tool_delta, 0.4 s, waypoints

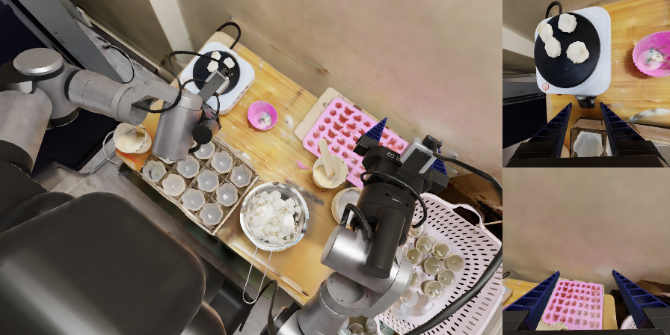R 299 671 197, 45 30 84, 88 0 -47, 103. L -125 884 320, 7 89 44, 77 23 -59, 58. Camera 935, 0 98 19, 100 0 0

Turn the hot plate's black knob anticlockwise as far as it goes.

L499500511501500500501
